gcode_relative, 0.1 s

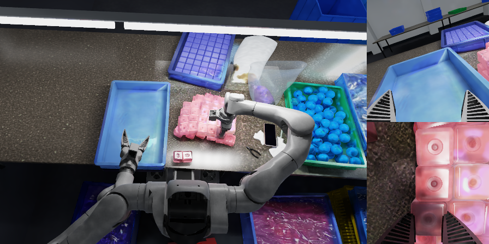R 455 -212 105, 0 0 -100, 99 -12 0, 46. L 368 262 222, 93 0 -36, -12 -95 -30, 119. Camera -124 24 1289, 47 -1 -88, 2 -100 2

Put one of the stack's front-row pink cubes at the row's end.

T1 G91 G1 X-1.1 Y-1.1 Z5.3 A-0.1 B-0.1 C0.0 S33.7
